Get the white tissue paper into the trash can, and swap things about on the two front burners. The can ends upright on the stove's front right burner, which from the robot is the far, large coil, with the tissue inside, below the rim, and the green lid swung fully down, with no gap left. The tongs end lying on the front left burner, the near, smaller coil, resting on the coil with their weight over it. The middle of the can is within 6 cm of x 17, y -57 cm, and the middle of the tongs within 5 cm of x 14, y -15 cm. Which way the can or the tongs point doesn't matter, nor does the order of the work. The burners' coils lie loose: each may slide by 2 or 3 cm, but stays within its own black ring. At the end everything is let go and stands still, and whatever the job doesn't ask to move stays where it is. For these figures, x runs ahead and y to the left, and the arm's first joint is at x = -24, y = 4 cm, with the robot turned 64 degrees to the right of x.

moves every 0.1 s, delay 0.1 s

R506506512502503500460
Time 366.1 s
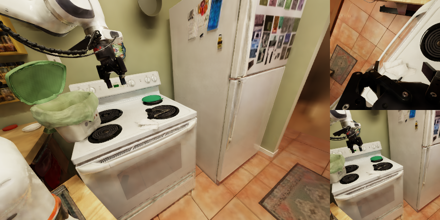C525 R443530377514598486412519544088e388465276

R513512525505506499460
R517516533506508499460
R510509521504505500466
R508506519504504500475
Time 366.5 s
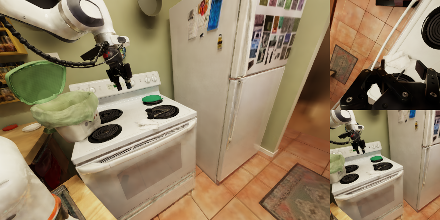C525 R448535386514599491417517553063e392464282

R511508523505506499484
R516516531505508499493
R511511522503505499500
R510507520504504499500
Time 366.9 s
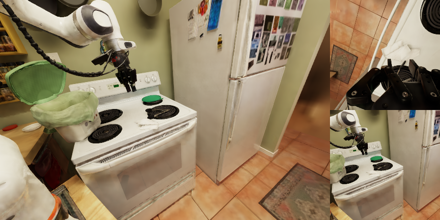C525 R453540396515599496422514561042e396463289

R512507523505506499500
R516515530506507499500
R512512522503505499500
R510508519504505499500
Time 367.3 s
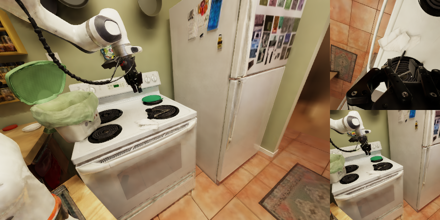C525 R459544406516599502427510568042e400463295

R511507523505507499500
R516515531506507499500
R512512522503505499500
R510510519504506499500
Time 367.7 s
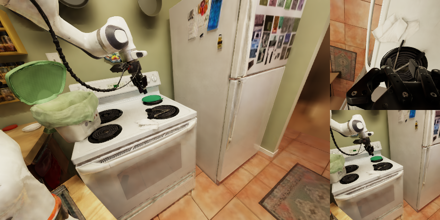C525 R463548414517598507433506574042e404464301

R511511521506508499500
R516521528507509499500
R511515518504505499500
R508514513
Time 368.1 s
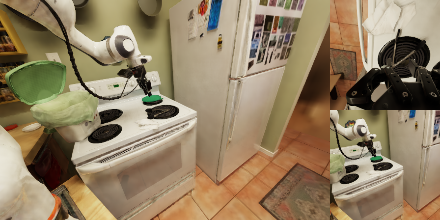C525 R469556424519597513442501582042e410465308

R507519512
R512529517
R510521514
R506513506
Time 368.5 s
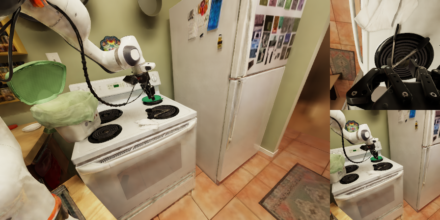C525 R472565429519597513442500582042e415468315

R503512501
R503517502
R504515504
R503509502
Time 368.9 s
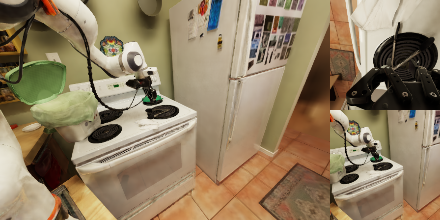C525 R474571430519597513442501582042e417469318

R503507502
R502507502
R502508502
R502507501
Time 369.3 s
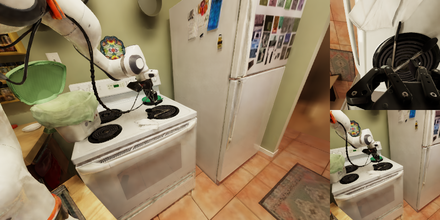C525 R475574431519597513442501582042e419470319

R502506501
R502504501
R501502501
hold
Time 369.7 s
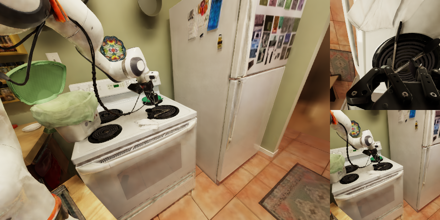C525 R475576431520597513442501582042e420471320

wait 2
R502514501
R504527501
R505533501
R504517501
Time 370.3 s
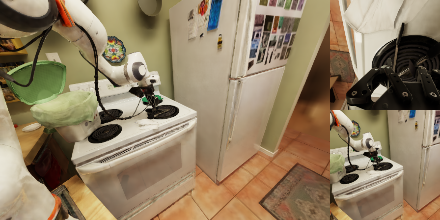C525 R476582431520597513443501582042e421472322

R502509501
R502510501
R503515502
R503513503
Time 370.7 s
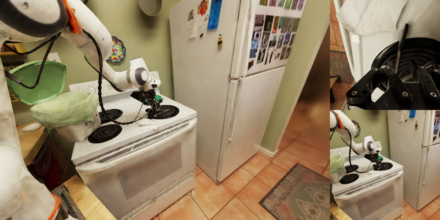C525 R477590431520597513443501582042e424474325

R502507502
R502505501
R502506501
R502508502
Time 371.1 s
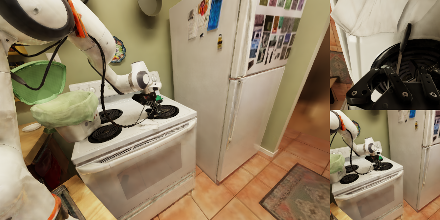C525 R478593432520597513443501582042e425475327

R502507502
R502505501
R501501501
hold
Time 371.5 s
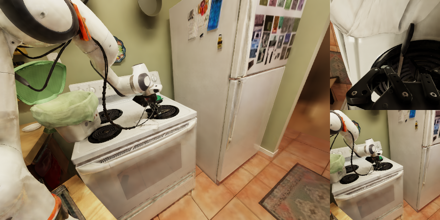C525 R478596432520597513443501582042e426477328

hold
hold
hold
R500500500501500500460
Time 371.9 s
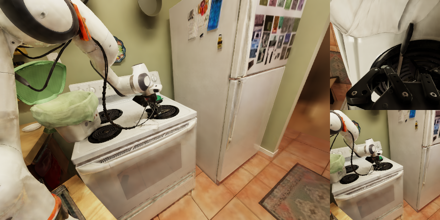C525 R478596432520597513443501582042e426477328

R500500500501500500460
R500500499500500500460
R500500499500501500470
R500500499500500500479
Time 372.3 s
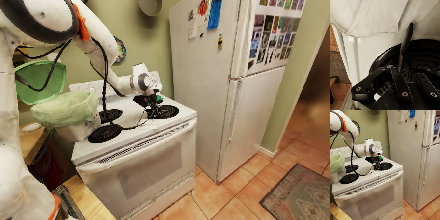C525 R478596432520597514443500582017e426477328

R500500500500500500488
R500500500500500500489
R499500500500500500489
R499500500500500500489
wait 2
R500500500
hold
R499476500500498500490
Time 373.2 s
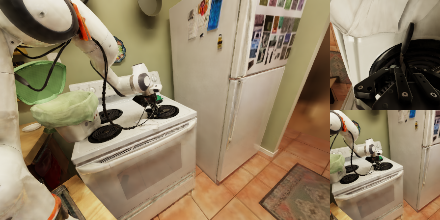C525 R478596432520597514443500582011e426477328

R499452499500496500490
R490447493500493500490
R481463488499489501490
R477488488500485501490
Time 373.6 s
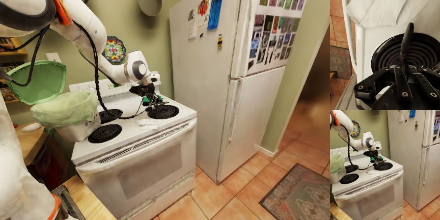C525 R477580431520597515438501578010e421472321

R480492488501482501490
R477495486501481500490
R472498484501481500490
R470499485501481501490
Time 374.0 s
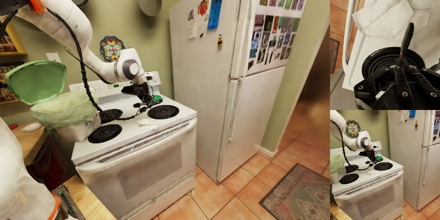C525 R467576426515597519420501560010e414467314

R472499484501482501490
R472499485501482501490
R470499484501481500490
R470499484501481500490
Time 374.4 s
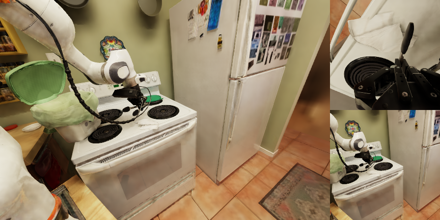C525 R452577419508597522405500531010e406465305

R471499484501482500490
R482499491501489501490
R482499490501490501490
R477499488500485500490
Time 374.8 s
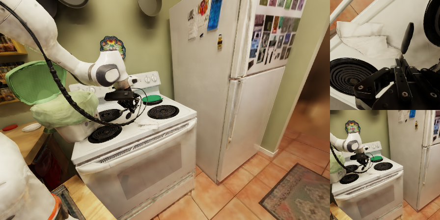C525 R441577413503597524401500512010e401463299

R478498488500489500490
R479497488501489500490
R477500487501484501490
R479500490501489501490
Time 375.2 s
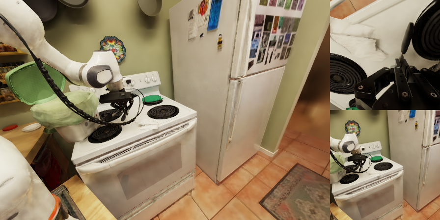C525 R431578408498597524401501489010e397463293

R480497489501489500490
R476499486500484500490
R479500489500489501490
R481501490501491501490
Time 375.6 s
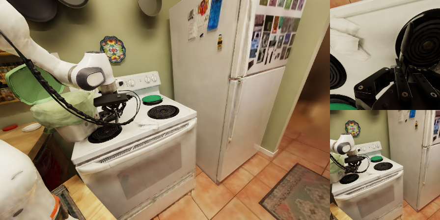C525 R421578402493597523405500470010e395463287

R477506488500487500490
R472514486501491501490
R479515488
R485516492
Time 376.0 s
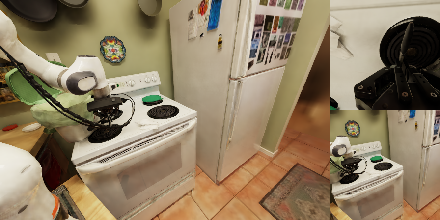C525 R411582397490597521409500458010e395464282

R487511495
R492505499
R497506500
R497508501
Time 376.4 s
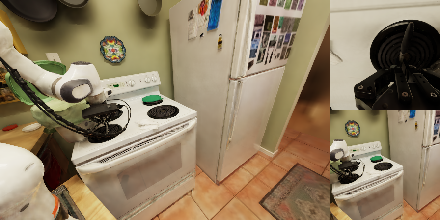C525 R407587394490597522409500458010e394464282

R496510501
R497507501
R498505501
R497505502
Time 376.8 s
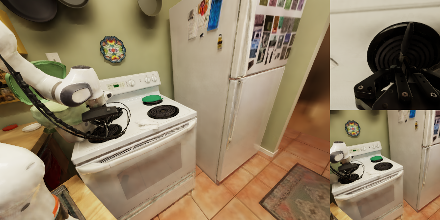C525 R406590393490597522409500458010e395463284

R497506502
R498506502
R499503502
R499502502
